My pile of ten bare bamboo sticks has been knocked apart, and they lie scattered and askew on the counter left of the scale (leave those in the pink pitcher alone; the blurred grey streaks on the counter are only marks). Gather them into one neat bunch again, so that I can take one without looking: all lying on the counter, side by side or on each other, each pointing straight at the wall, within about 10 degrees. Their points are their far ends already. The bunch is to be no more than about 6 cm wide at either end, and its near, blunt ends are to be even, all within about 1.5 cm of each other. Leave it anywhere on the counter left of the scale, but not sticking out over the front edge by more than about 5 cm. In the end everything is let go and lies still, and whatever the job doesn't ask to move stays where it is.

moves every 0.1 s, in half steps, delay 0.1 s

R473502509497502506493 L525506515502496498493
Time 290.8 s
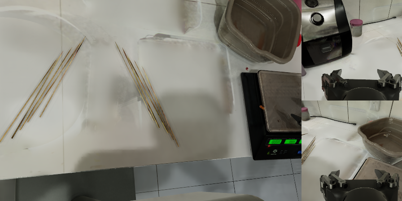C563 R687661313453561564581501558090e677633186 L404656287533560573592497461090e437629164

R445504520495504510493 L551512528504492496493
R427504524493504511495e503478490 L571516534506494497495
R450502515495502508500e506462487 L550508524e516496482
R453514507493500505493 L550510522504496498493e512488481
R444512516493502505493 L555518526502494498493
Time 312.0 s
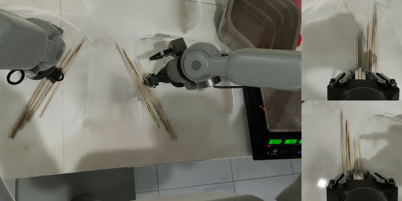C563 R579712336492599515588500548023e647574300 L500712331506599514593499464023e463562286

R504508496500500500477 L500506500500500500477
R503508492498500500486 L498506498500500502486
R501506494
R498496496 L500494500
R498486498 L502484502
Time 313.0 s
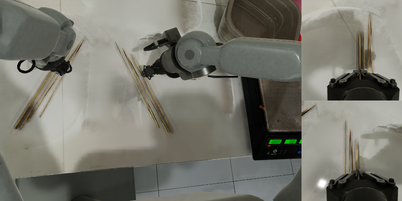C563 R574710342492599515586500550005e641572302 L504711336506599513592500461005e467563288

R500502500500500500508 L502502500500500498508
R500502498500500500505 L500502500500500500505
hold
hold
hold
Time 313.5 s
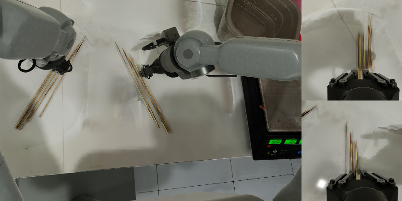C563 R574710342492599515586500551012e640572303 L504711337506599513592500461013e467563288

R513502475498500500515 L508500515500500500514
R523502456500500500515 L515500528500500500514
R525498454500500500511 L519500532502500498510
R515498473 L510500519
R512496483 L505500509
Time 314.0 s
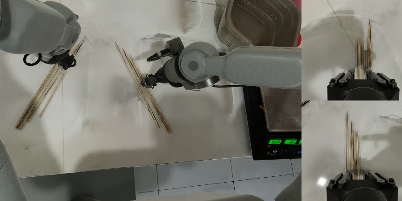C563 R577711335492599514586500551027e644571301 L507711341506599514592499461025e469564290

R514498481 L506500505
R513498477e505488490 L506500505
R510498483e503488492 L504500502
R507498487 L504500502
R507498489
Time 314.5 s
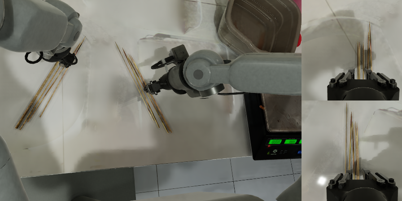C563 R580711330492599514586500551027e646570299 L507711342507599514592499461025e469565290

R507498491 L502500502
R507498493
R507498493 L504500502
R507498493
R502498496
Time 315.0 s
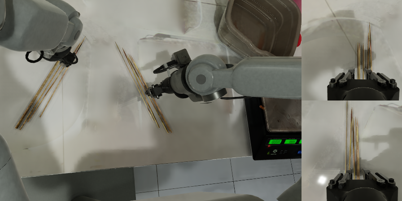C563 R581711328492599514586500551027e647569298 L508711343507599514592499461025e470565291

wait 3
R502498500
L502500498
R502502502 L502504498
L502508500
R502506500 L500508500
R500508500 L500506502
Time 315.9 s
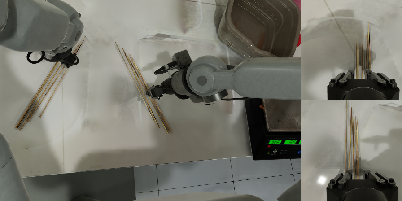C563 R582711328492599515586500551027e648569297 L508712342507599514592499461025e470565291

R500508500 L498506502
R500506500 L498504502
R500506500500500500473 L498504502500502502474
R500506500500500500473 L498506500500502502474e490510501
R502504498500500500483 L498504500500500500484e488510501
